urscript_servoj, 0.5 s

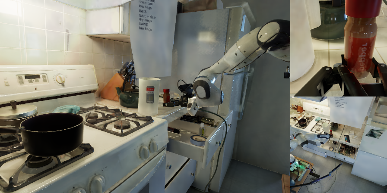R joints -46 47 20 -88 128 152 25, 758 -375 44, 95 -6 -29, -6 -100 1, 40. Camera 248 643 317, 54 -82 -20, -83 -56 5
servoj([-0.8106, 0.8240, 0.3493, -1.5343, 2.2277, 2.6462, 0.4387])
rq_move(140)

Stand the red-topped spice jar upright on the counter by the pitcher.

servoj([-0.8163, 0.8994, 0.3323, -1.5127, 2.2804, 2.5178, 0.3945])
rq_move(255)
